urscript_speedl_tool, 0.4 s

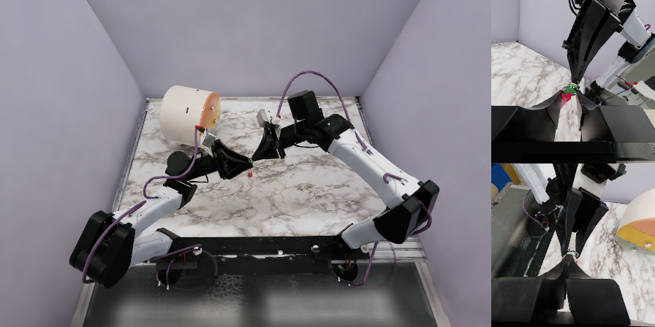R 30 557 341, -92 32 -22, -23 2 97, 2. L 1 585 340, 94 -19 27, 16 -46 -87, 30. Camera 852, 0 87 49, 100 0 0

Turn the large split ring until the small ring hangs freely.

speedl(in_tool([0.001, 0.001, -0.001, -0.01, -0.01, 0.00]), a=5) # right
rq_move(255) # right
speedl(in_tool([0.015, 0.010, -0.001, 0.25, -0.65, 0.18]), a=5) # left
rq_move(213) # left
